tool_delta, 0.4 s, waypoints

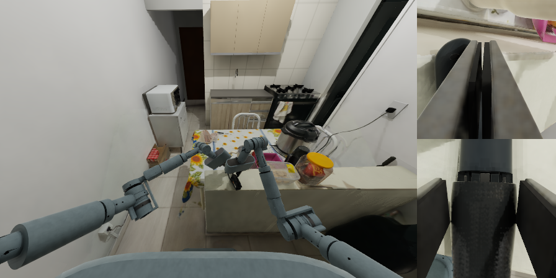R 157 638 452, -6 98 19, 97 1 24, 42. L 138 663 538, 64 76 13, 74 -65 15, 1. Base. Camera 694, -1 61 79, 100 1 0

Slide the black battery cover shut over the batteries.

R499500504500500500496 L500497501502499500501
